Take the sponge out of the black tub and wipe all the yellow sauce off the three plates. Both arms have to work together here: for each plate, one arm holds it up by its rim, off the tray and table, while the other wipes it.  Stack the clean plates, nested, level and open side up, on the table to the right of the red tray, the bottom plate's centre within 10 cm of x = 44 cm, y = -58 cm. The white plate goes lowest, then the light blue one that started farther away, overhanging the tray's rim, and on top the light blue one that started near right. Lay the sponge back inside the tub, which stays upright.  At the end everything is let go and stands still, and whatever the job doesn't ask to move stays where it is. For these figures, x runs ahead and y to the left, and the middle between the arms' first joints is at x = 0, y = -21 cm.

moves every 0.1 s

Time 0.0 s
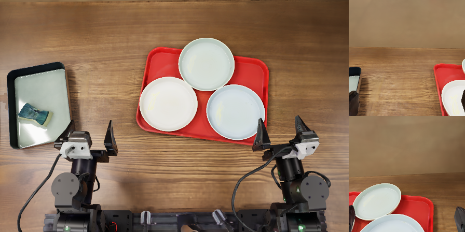C572 R566672304489500599599510511094 L449677302504508600600494496094

R488499500497496501500 L494500502497497499500
R476498500495491501500 L489500504493495498500
R465499502487491503490 L477496509487490494500
R462496503481493504490 L466484513486485491500
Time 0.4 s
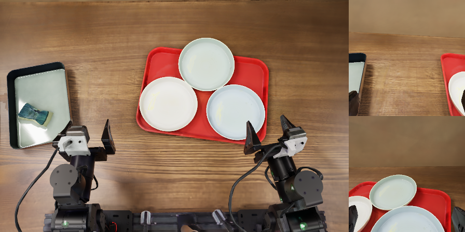C572 R555674304475510596597512523087 L444681304498522597600491504094

R471494509476504507487 L458477518484482487500
R484493516474515509492 L456478521483481484500
R491494520473522513488 L455481524482480482500
R493495522473526516491 L456482526482480481500
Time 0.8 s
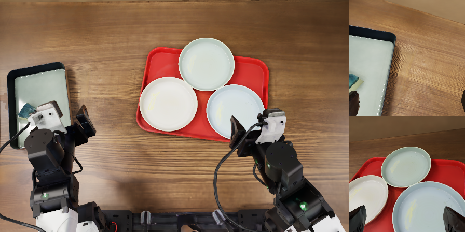C572 R546676307479542588597522512071 L429680310482551584593481531094

R487497521473525519487 L454485527481479481495
R481499520473523521491 L452485528481478481495
R474502517472520522488 L449489528481478482500
R468505515471517523491 L447488529482477484500
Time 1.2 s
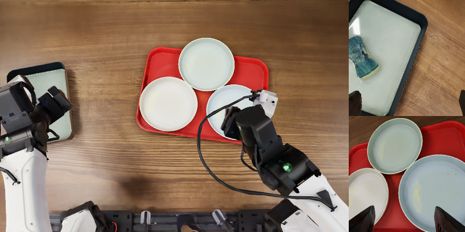C572 R541680312490570571593533481054 L415681317481579558578476558090

R461507513470514524487 L445492529481477485500
R458510511469512524491 L443495529481476486500
R461527502466511522490 L442504527480475486500
R465547493462510519494 L443512524478475486500
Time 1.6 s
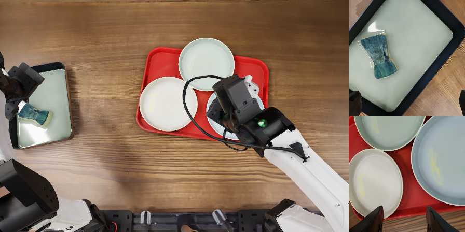C572 R529688314483589543583536457039 L399684325490596526557484581090

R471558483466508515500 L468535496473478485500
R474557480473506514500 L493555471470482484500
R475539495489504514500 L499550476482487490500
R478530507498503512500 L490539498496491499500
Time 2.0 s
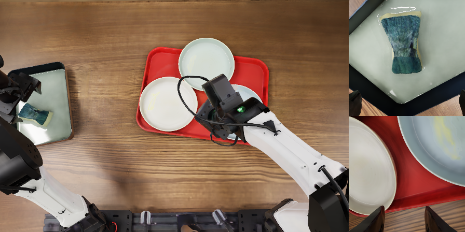C572 R521703312472593525575537445038 L396699320504600498541500591090

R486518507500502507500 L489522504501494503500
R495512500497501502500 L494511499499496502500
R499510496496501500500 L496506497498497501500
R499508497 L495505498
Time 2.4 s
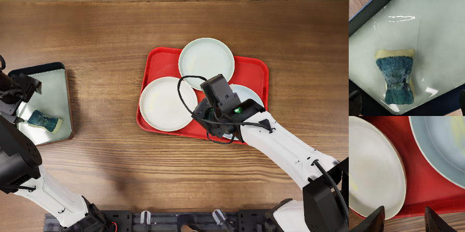C572 R519705314468591526573541445038 L395702321502600499538500592090

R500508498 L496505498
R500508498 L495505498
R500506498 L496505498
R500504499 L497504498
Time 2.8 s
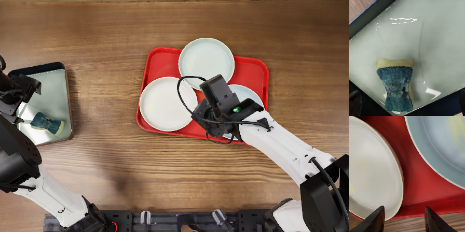C572 R519707313469592524573540444038 L394703320502600498538501593090

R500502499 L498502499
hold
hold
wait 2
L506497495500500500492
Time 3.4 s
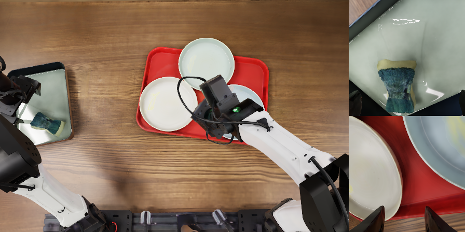C572 R519707313469592524572539443038 L394704320502600498537502593088

L512494489500500500492
L523493477499500499488
L531486471501500500492
L522490483504499502500
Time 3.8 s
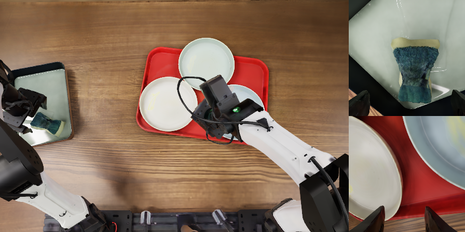C572 R519707313469592524572539443038 L400706311505600493536505593074

L511499498507498504500
L505502505505498503500
L506497501
L505491503
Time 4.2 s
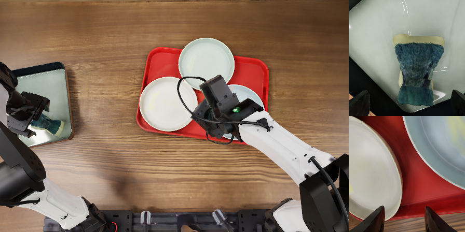C572 R519707313469592524572539443038 L401708310503600496533503594074

L504491504503501501500
L505491504503502501500
L505491504503502501500
L504491503503502501500
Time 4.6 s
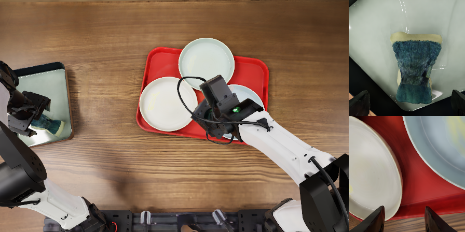C572 R519707313469592524572539443038 L402707311502600497533502594074

L502493502
L501496501
hold
hold
